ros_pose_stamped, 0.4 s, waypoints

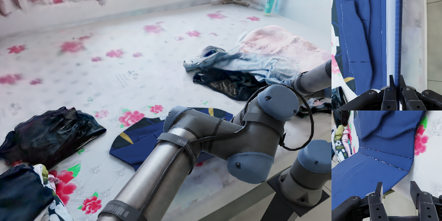R 269 -349 110, 6 86 -51, -3 -51 -86, 43. L 144 14 290, 43 -3 -90, -90 8 -43, 7. Camera -208 392 866, 66 -36 -66, -47 -88 0
right_pose: {position: {x: 0.2693, y: -0.3487, z: 0.1103}, orientation: {x: -0.869, y: 0.028, z: -0.016, w: 0.494}}
right_gripper: {position: 0.0425}
left_pose: {position: {x: 0.1443, y: 0.0136, z: 0.2899}, orientation: {x: -0.659, y: 0.718, z: -0.162, w: 0.152}}
left_gripper: {position: 0.0067}

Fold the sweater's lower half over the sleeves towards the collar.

right_pose: {position: {x: 0.2694, y: -0.3487, z: 0.1103}, orientation: {x: -0.869, y: 0.028, z: -0.016, w: 0.494}}
right_gripper: {position: 0.0422}
left_pose: {position: {x: 0.1608, y: 0.0148, z: 0.3118}, orientation: {x: -0.670, y: 0.730, z: -0.100, w: 0.095}}
left_gripper: {position: 0.0001}
